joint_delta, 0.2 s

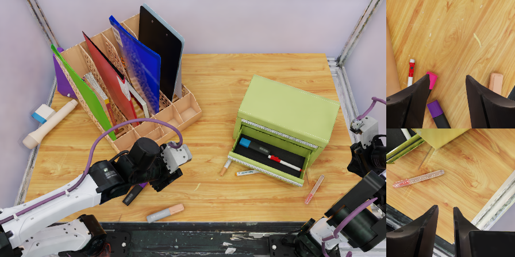R joints -50 80 66 -73 -36 -84, 207 -441 147, 47 35 -81, 59 -81 -1, 21. L joints -49 57 37 -20 3 15, 191 85 129, 45 -61 -66, -87 -47 -16, 46. Camera -167 7 972, 51 1 -86, 2 -100 -1

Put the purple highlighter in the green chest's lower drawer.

R500500500500500500501 L540409447428473437501
